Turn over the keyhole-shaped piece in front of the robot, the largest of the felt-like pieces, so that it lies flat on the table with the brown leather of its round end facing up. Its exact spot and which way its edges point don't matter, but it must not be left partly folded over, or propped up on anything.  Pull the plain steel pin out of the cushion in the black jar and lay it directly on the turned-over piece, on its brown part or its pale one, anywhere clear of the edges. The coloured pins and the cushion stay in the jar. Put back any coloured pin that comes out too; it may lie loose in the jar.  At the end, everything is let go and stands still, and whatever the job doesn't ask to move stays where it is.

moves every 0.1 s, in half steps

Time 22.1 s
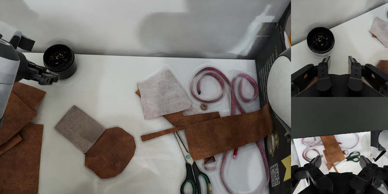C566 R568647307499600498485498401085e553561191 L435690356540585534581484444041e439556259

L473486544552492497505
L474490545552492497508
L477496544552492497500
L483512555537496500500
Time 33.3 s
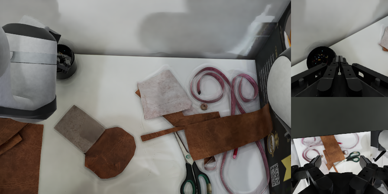C566 R568647307499600498485498401085e553561191 L445693368532583545583498445001e441559269

L536494433473496524499
L533496429475494525499
L534500425472494525499
L542504414465496529499
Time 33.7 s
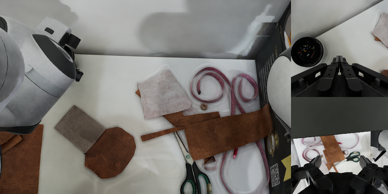C566 R568647307499600498485498401085e553561191 L452695358521594528583498445001e444557263

L551504407462496531499
L556506401459496532499
L559506396455496534499
L557504399455496534499
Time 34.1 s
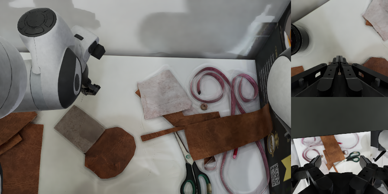C566 R568647307499600498485498401085e553561191 L460699344506600506583499444001e445556260

L554502409459496532499
L552506424464496528499
L551514435467496525499
L549530445477498517499
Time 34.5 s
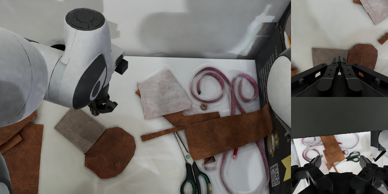C566 R568647307499600498485498401085e553561191 L467700331491599487584500445001e448556259

L545544457486498508499
L537544471494498503499
L529544477
L526540483
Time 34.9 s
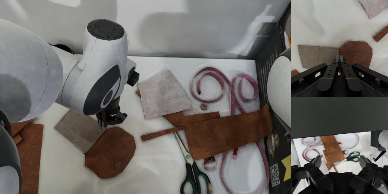C566 R568647307499600498485498401085e553561191 L471706325488598482584500446001e449557264

L524536486
L523534488
L522528490
L519522495
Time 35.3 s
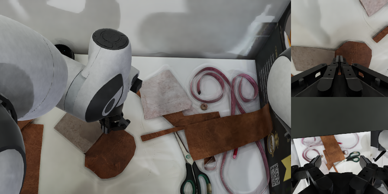C566 R568647307499600498485498401085e553561191 L472710323488597481584500446001e449558267

L517522498
L515522502
L514524503
L512524502
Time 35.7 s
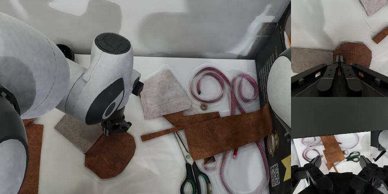C566 R568647307499600498485498401085e553561191 L473712322488597481584500446001e449559269

L512520502
L511514504
L510510506
L509506508
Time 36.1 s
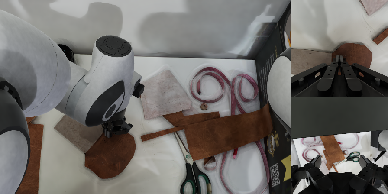C566 R568647307499600498485498401085e553561191 L474714322488597481584500446001e449560270

L508506509
L509504508
L508504507
L505504503
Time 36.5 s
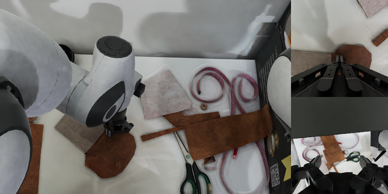C566 R568647307499600498485498401085e553561191 L474714322488598483584500446001e449560271

L502502501
hold
hold
hold
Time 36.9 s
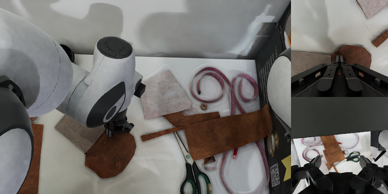C566 R568647307499600498485498401085e553561191 L475714322488598483584500446001e449560271

hold
hold
hold
L500500500500500500519
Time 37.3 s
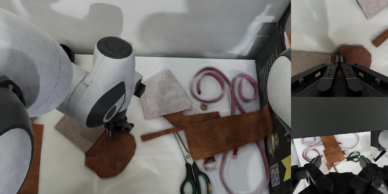C566 R568647307499600498485498401085e553561191 L475714322488598483584500446002e449560271

L500500500500500500519
L500500500500500500517
L500500500500500500508
hold
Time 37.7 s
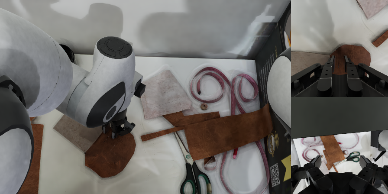C566 R568647307499600498485498401085e553561191 L475714322488598483584500446020e449560271

hold
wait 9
L500466500500500500507
L500432500500500500507
L500400500500500500512
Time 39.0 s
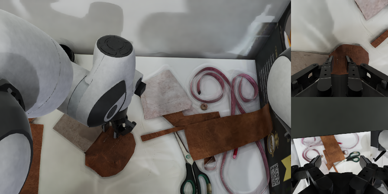C566 R568647307499600498485498401085e553561191 L475712323489598483585500447027e449559268

L496374500498502499507
L491362495499504502512
L491358492500504500507
L491394488498504499505
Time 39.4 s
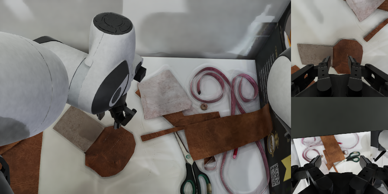C566 R568647307499600498485498401085e553561191 L475696325488598484585502447040e450555254

L496430484
L499464481497504498500
L503486479494504499500
L503494479492504498500
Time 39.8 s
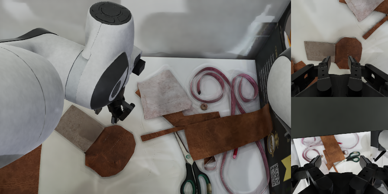C566 R568647307499600498485498401085e553561191 L474690325488598485585503447040e450554247

L503494479492502498500
L502492485495502497500
L500492491
L498492496
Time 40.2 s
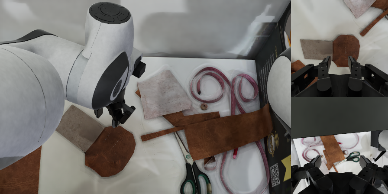C566 R568647307499600498485498401085e553561191 L475690323489598482584500446040e450554247

L498494499
L498496499
hold
hold
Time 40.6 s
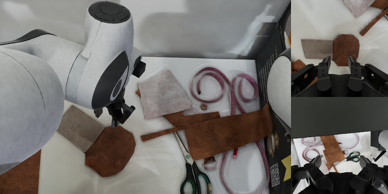C566 R568647307499600498485498401085e553561191 L475689323489598483584500446040e451554245

hold
hold
hold
hold
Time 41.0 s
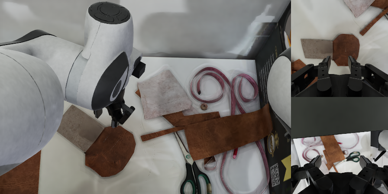C566 R568647307499600498485498401085e553561191 L475689322489598483584500446040e451554245

hold
hold
hold
hold
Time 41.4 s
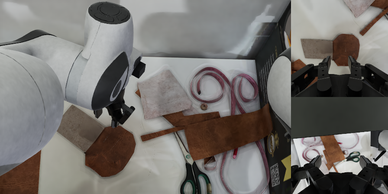C566 R568647307499600498485498401085e553561191 L475689322489598483584500446040e451554245

hold
hold
hold
hold
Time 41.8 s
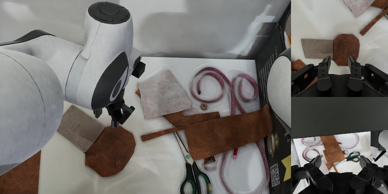C566 R568647307499600498485498401085e553561191 L475689323489598483584500446040e451554245

done
